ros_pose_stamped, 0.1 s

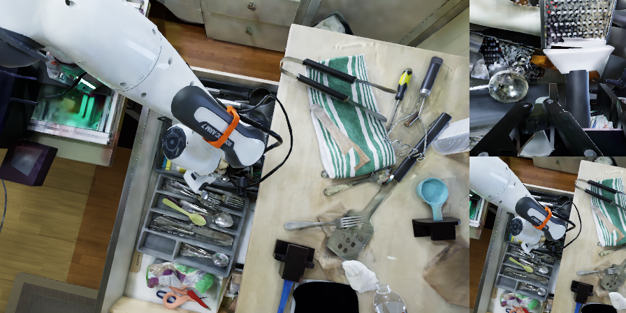R 533 -270 -117, 45 -9 -89, 88 18 43, 46. Camera 517 -305 750, -2 11 -99, 98 18 0
pose: {position: {x: 0.5327, y: -0.2699, z: -0.1174}, orientation: {x: 0.632, y: 0.738, z: 0.116, w: 0.209}}
gripper: {position: 0.0460}

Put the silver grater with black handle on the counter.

pose: {position: {x: 0.5364, y: -0.2713, z: -0.1224}, orientation: {x: 0.634, y: 0.735, z: 0.111, w: 0.213}}
gripper: {position: 0.0467}
